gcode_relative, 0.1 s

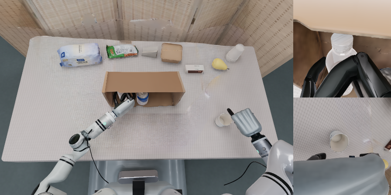R 339 -447 170, 30 -2 -95, 82 51 25, 77, tips -3 89 131, -12 150 143, -18 80 87, -32 84 75, -49 86 65. L 468 90 152, 85 19 -50, 22 -98 -1, 56, tips 21 88 127, 42 134 145, 31 82 79, 47 86 69, 60 82 57. Camera 148 4 969, 33 -4 -94, 2 -100 4

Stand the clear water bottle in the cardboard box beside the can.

T1 G91 G1 X0.0 Y0.0 Z0.0 A0.0 B0.0 C0.0 S84.9
T2 G91 G1 X0.0 Y0.0 Z0.0 A0.0 B0.0 C0.0 S36.3
